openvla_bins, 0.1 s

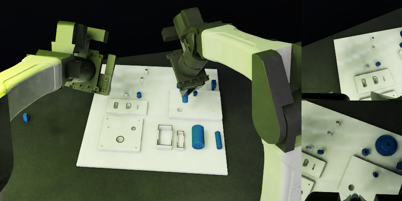R 93 -20 857, -14 26 95, 95 -22 21, 13. L -147 -34 843, 21 -5 98, 96 22 -19, 73. Camera 717, 0 -66 -75

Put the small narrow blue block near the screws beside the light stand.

138 128 126 130 132 132 0 138 125 130 128 130 131 255
